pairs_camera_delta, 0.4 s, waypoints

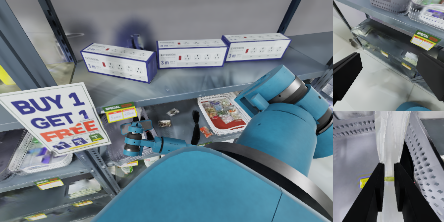R -161 79 874, -16 3 99, 97 -16 17, 11. L -562 428 498, -58 6 81, 67 -54 52, 72. Base. Head -49 46. Camera 772, 0 -69 -72

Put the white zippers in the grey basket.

R: position x=-14 y=+18 z=+9 rotation rx=-3.1 ry=-0.5 rz=-1.8 grip=-11 | L: position x=+0 y=+0 z=+1 rotation rx=+0.2 ry=+0.0 rz=+0.0 | base forward=+0 left=+0 turn_left=+0.0 | head pan=+0.3 tilt=+0.0
